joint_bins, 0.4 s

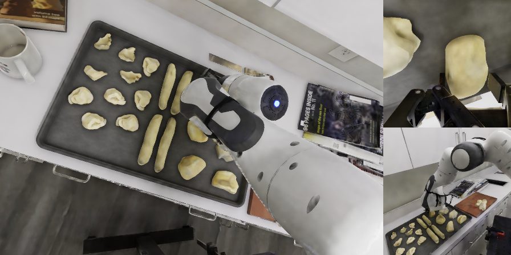R joints -3 48 -3 -102 36 177 -6, 730 -125 31, 45 -4 -89, 53 82 23, 60. Camera 449 200 724, 19 -32 -93, -7 -95 32

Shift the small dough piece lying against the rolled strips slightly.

129 118 127 118 129 128 127 172
